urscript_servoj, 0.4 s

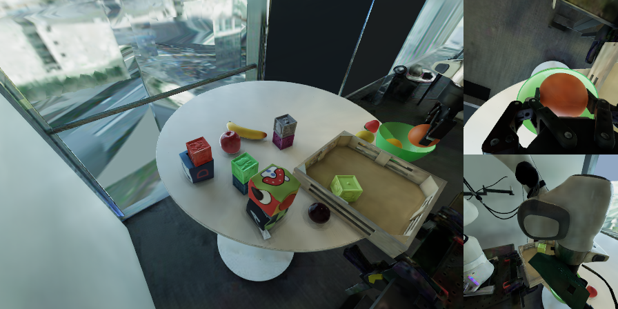R joints -16 0 -18 -149 0 149 -55, 367 -245 104, 1 0 -100, -37 93 0, 69. Camera 316 489 505, 59 -39 -71, -57 -82 -2
servoj([-0.2838, 0.0009, -0.3141, -2.6011, 0.0055, 2.6049, -0.9670])
rq_move(54)

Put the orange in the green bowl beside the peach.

servoj([-0.2835, 0.0807, -0.3060, -2.5893, 0.0520, 2.6671, -1.0098])
rq_move(169)
